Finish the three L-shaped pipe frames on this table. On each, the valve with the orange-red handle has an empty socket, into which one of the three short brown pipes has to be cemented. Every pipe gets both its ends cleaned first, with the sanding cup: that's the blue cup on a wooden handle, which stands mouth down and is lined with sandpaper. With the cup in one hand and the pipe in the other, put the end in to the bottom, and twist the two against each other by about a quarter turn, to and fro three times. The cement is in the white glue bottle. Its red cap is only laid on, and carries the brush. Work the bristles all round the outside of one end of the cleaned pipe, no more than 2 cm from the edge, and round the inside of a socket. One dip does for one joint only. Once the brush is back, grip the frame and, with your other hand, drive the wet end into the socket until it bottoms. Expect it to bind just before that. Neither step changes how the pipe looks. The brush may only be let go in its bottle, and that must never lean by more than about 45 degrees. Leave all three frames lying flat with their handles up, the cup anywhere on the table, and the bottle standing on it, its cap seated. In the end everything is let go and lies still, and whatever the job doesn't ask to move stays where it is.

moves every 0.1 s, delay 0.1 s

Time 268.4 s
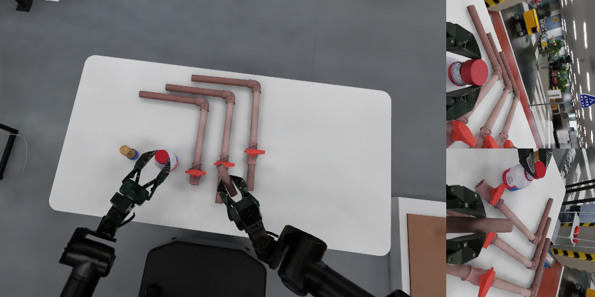C578 R500714274463557573589500545026e590651177 L451711293551522583582518445042e391679158

L498505501498500498490e494499504
L498505501496500496490
L499506500495500493490
L498507501494500491490
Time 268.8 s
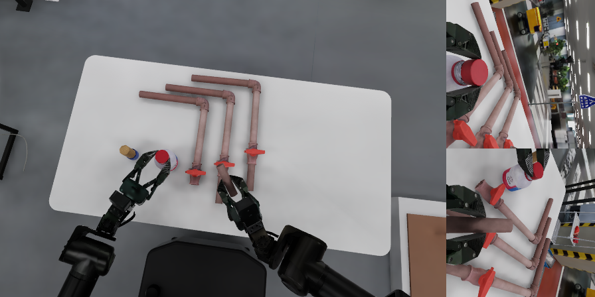C578 R500714274463557573589500545026e590651177 L451713293553522582582511444042e390679159

L499509500495500493490
L499509500496499495490
L500506500498499497490
L499502500e496499502
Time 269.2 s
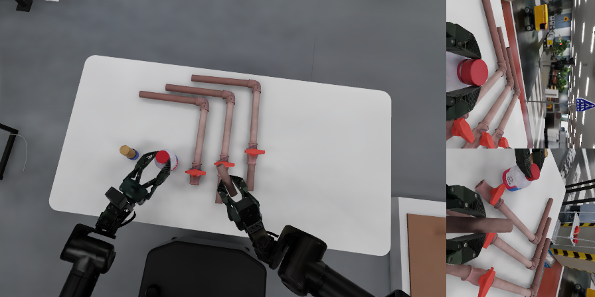C578 R500714274463557573589500545026e590651177 L451716293554523581583501444042e391680160

Le495498502
L500502500
hold
hold
